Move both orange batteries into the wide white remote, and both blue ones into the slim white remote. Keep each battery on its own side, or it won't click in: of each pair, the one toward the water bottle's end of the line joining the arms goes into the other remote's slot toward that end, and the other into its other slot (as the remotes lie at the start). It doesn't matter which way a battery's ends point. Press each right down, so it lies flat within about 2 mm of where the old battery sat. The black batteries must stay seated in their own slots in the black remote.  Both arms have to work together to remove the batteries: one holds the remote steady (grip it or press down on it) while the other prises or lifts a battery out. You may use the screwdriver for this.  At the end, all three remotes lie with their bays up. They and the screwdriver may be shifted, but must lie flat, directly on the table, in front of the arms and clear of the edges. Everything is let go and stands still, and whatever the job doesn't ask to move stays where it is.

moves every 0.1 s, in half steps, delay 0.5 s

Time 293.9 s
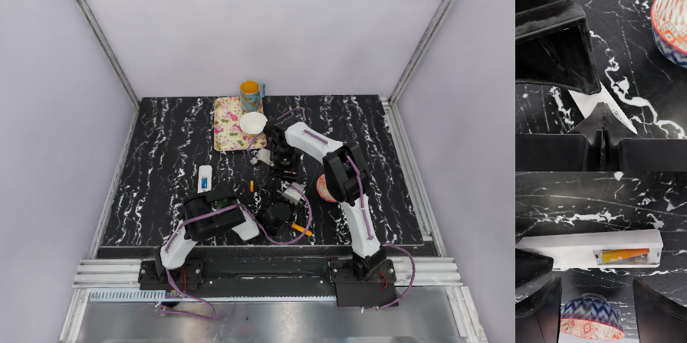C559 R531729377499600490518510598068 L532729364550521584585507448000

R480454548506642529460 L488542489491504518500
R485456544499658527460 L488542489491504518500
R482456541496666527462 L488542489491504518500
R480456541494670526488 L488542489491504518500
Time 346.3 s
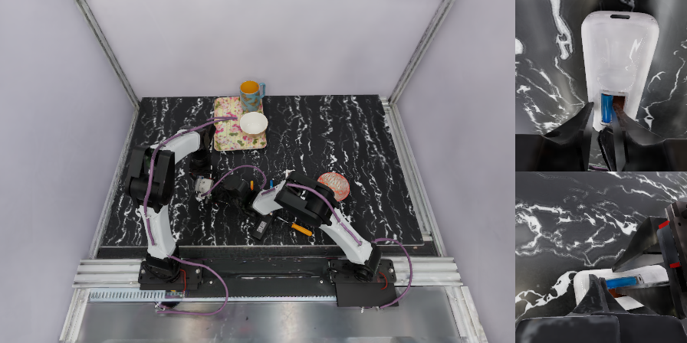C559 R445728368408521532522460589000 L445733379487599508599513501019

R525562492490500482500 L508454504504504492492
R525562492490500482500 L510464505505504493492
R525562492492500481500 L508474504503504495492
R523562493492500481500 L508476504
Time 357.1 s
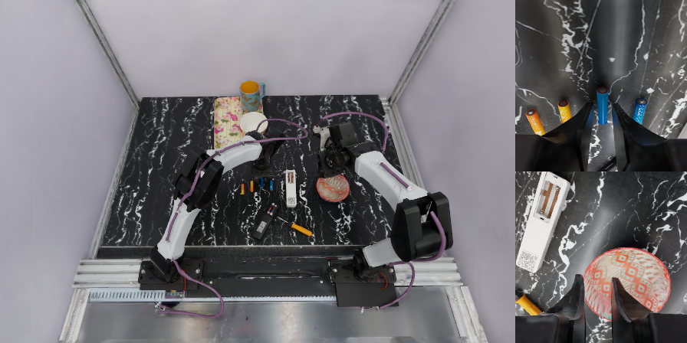C559 R554712375476587543592506540025 L502735381500598522600500501020

L465406477499500496505
L464420476
L462446477
L465470480
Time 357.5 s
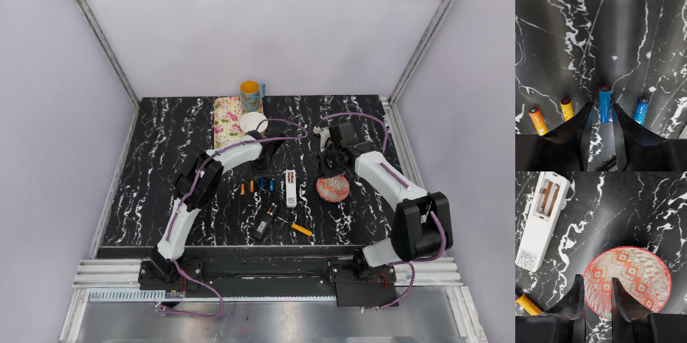C559 R554712375476587543592506540025 L502734380499598521600501501020

L476480487
L488482495500502494500
L496478501504502492500
L500478503505502490500
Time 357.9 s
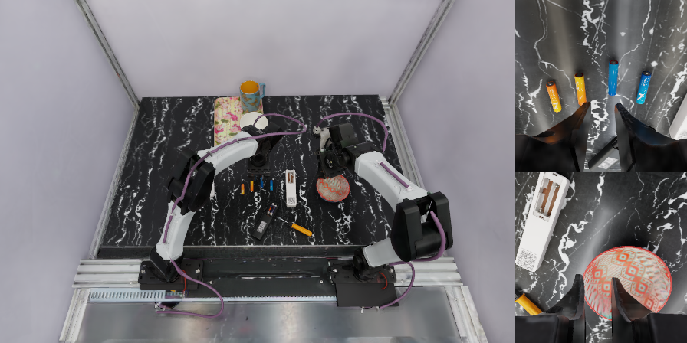C559 R554712375476587543592506540025 L499726378499598522600501501025

L500480503505502490500
L501476504505502490500
L502470506504502492500
L504464507504502492500
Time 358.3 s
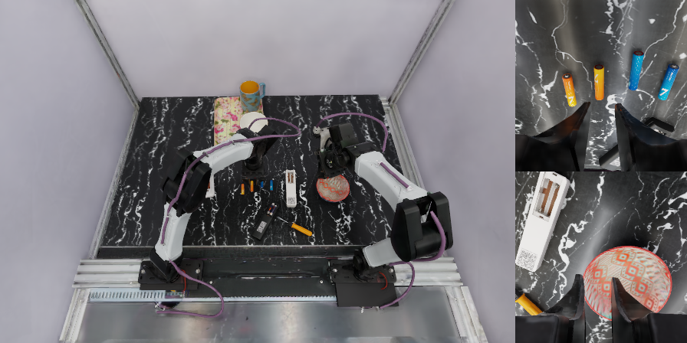C559 R554712375476587543592506540025 L494728375496598519600504502025

L502462506504502492500
L502462506504502492500
L502464506504500492500
L502464506504500492500
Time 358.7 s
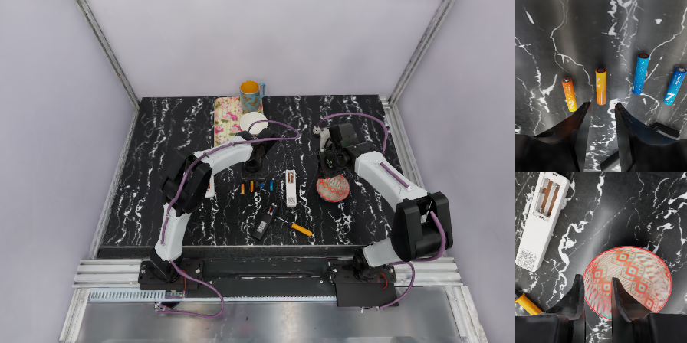C559 R554712375476587543592506540025 L494730374496598519600503501025

L504474502502500493500
L506486498
L505496496
L503502495
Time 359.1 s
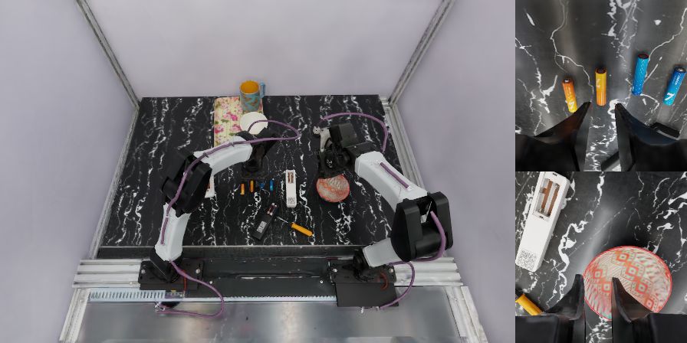C559 R554712375476587543592506540025 L493730375497598520600503501025

hold
hold
hold
hold
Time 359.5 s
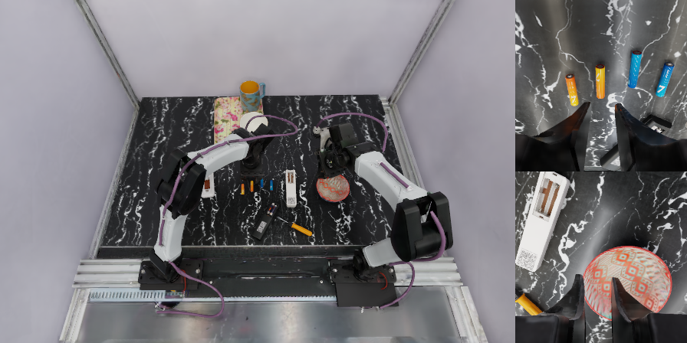C559 R554712375476587543592506540025 L494726376500598522600500501025

hold
L500504500
L500504500
L498522501
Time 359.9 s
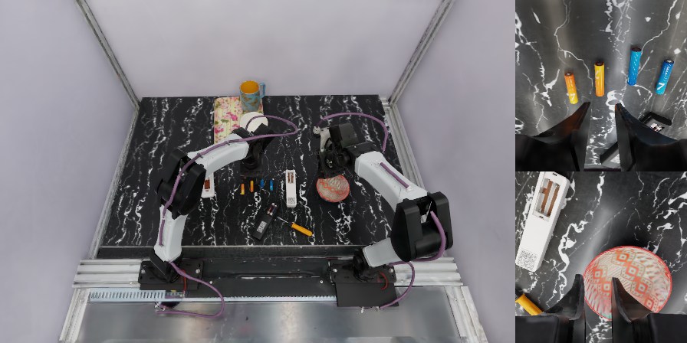C559 R554712375476587543592506540025 L494725375501598521600499501025

L495536504
L495540504
L495550504
L491556502
L492552499
L492548499
L490544501
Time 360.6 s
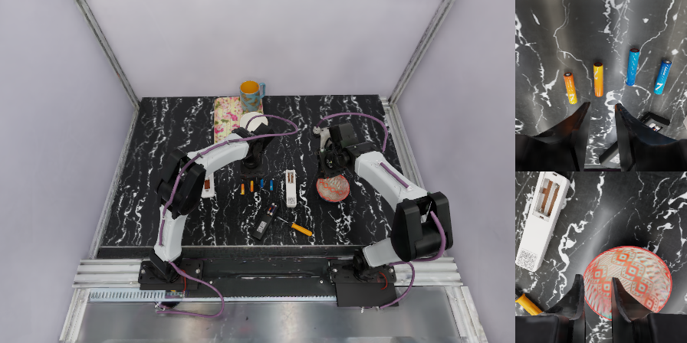C559 R554712375476587543592506540025 L494725376501598522600499501025

L490546501
L490546498
L490548498
L490546498
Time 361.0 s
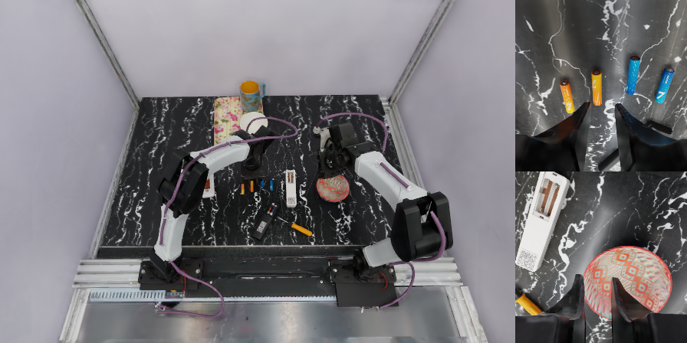C559 R554712375476587543592506540025 L494729376501598522600499501025

L490542498
L490536498
L490532498
L490530498
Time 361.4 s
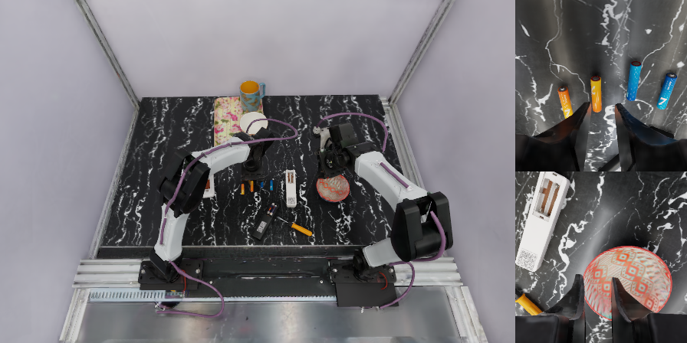C559 R554712375476587543592506540025 L495731376501597522600498501025

L489530496
L489530496
L489526496
L493516498
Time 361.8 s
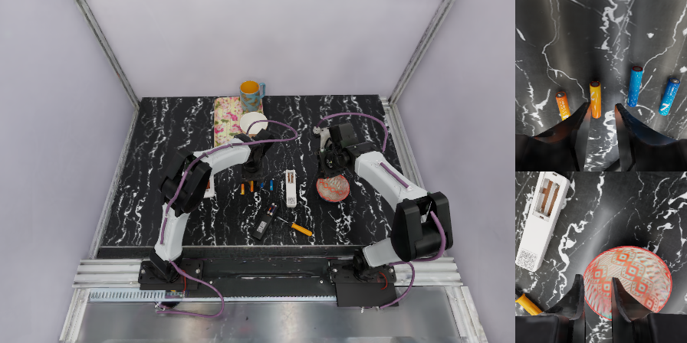C559 R554712375476587543592506540025 L495733377501597522600498501025

L498506501
L498504501
L498504501
L500502500500500500474
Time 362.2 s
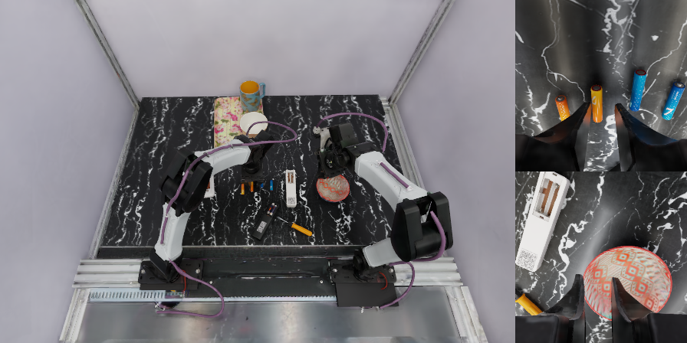C559 R554712375476587543592506540025 L494735376501598521600499501025

L500502500500500500474
L499502498500500500484
L499500498498500501492
R500484503 L499500498498500501492
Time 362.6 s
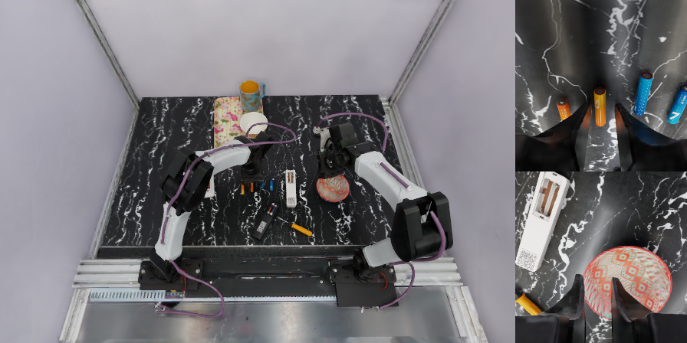C559 R554712375476587543592506540025 L494736376501598521600499501025

R500468503 L499500498498500501492
R480472504496508498500 L493470498
R458478509492514496500 L487442498
R447490511489520496500 L482418497
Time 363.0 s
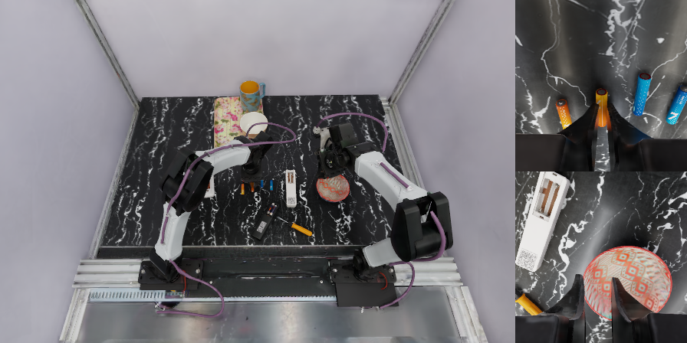C559 R554712375476587543592506540025 L494736376501598521600499501009

R431510506484522493500 L460408502497498500492
R427516504484526493500 L442404509
R427514507486526493500 L431408508
R423512508489526493500 L421424506502500496492
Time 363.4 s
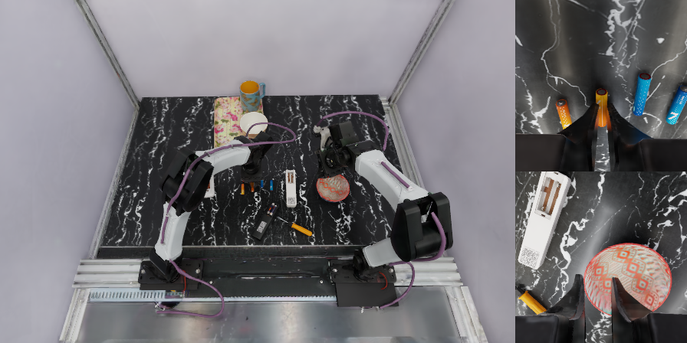C559 R554710375477588542592506538025 L494736376501598521600499501009

R424512509488526492500 L415448496
R426512508488526492500 L414466491496504498492
R423514508488526492500 L411472491493504498492
R424516504487526490500 L415466499496504495492
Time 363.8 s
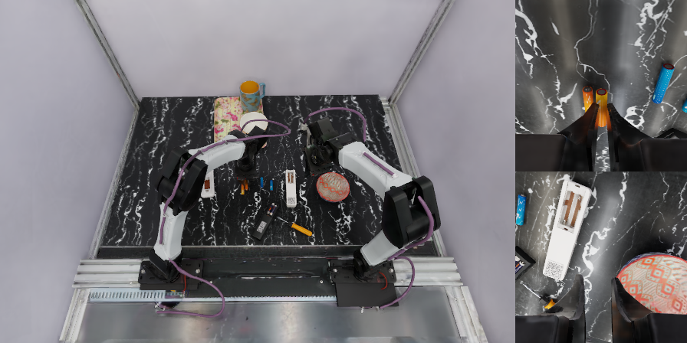C559 R543713375482591536595507531025 L487730377498598517600502503009

R429516503487526490500 L421462499499506496492
R453508500492520491500 L449462496502508496492
R466510497492518491500 L458464494502508496492
R475510495494516492500 L465468496502508496492
